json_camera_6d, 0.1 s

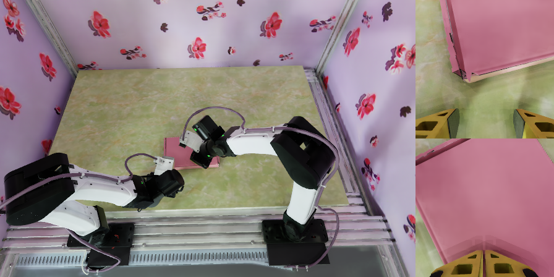R -49 67 918, -50 27 83, 39 -78 49, 0. L -143 143 904, 11 -15 98, 98 15 -9, 46. Camera 848, -1 -54 -84
{"right": {"position": [-0.049, 0.067, 0.918], "rotation": [-0.778, -0.562, -0.283, 0.387, -0.782, 0.488], "gripper": 0.000}, "left": {"position": [-0.143, 0.143, 0.904], "rotation": [0.138, -0.977, -0.162, 0.984, 0.153, -0.089], "gripper": 0.046}}

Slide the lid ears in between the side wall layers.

{"right": {"position": [-0.053, 0.068, 0.919], "rotation": [-0.778, -0.564, -0.278, 0.382, -0.775, 0.503], "gripper": 0.000}, "left": {"position": [-0.139, 0.137, 0.902], "rotation": [0.121, -0.976, -0.183, 0.985, 0.140, -0.097], "gripper": 0.046}}
